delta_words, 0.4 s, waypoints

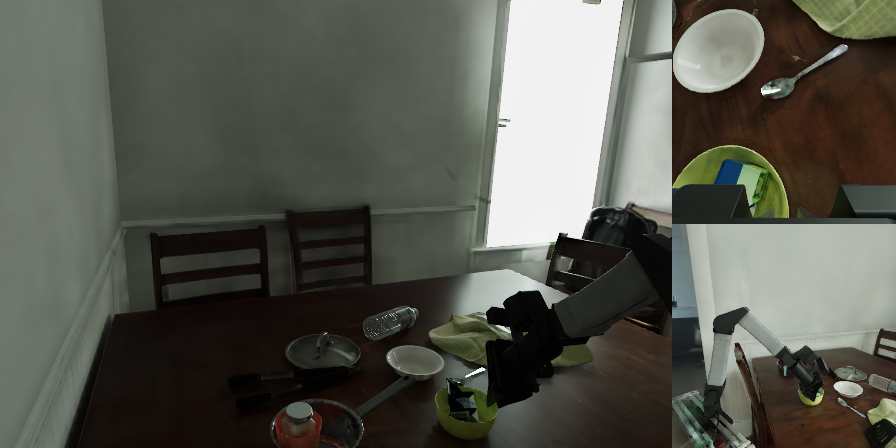R 328 521 769, -21 77 60, 98 19 11, 19. Camera 572, 1 22 98, 100 -3 0

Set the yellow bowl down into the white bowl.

R left 1 down 8 away 4 tipnear 1 open 1
